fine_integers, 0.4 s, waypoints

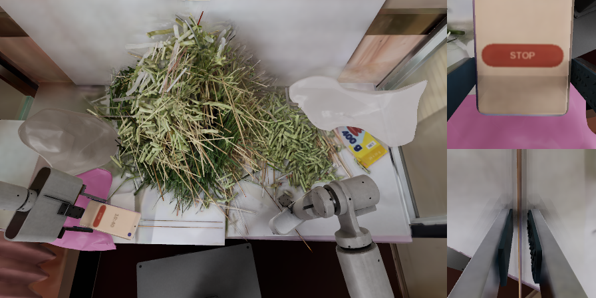R 361 -380 10, 0 -1 -100, 42 -91 0, 11. L 451 180 112, -13 -26 -96, -91 41 1, 76. Base. Camera 332 -198 776, 35 -3 -94, -16 -99 -3
36099,-37977,1008,30644,6685,-54,1147,45092,17963,11168,15713,-24138,2220,7575,0,0,0

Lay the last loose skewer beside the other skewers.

36121,-37999,813,30615,6734,-53,649,45099,17891,11244,15850,-24065,2323,6414,0,0,-12
